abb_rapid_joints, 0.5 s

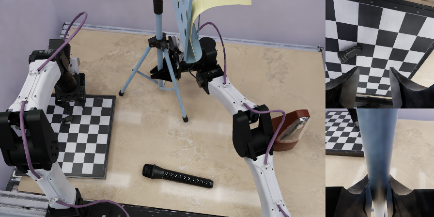R joints 26 155 127 25 -76 0, 480 116 132, -21 98 -1, 98 21 -6, 17. L joints 11 111 91 -65 -2 -4, 342 374 94, 7 5 -100, 26 -97 -3, 45. Camera 0 32 918, 40 4 -91, 11 -99 0
T_ROB_R: MoveAbsJ [26.4,154.6,126.7,24.9,-76.2,0.2], vmax, fine, tool0;
T_ROB_R: g_MoveTo 17.0;
T_ROB_L: MoveAbsJ [11.0,111.1,90.9,-65.4,-1.8,-3.7], vmax, fine, tool0;
T_ROB_L: g_MoveTo 44.8;

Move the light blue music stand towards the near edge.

T_ROB_R: MoveAbsJ [26.3,147.1,128.6,26.6,-75.9,-0.7], vmax, fine, tool0;
T_ROB_R: g_MoveTo 0.0;
T_ROB_L: MoveAbsJ [13.5,108.2,90.3,-67.6,0.5,7.8], vmax, fine, tool0;
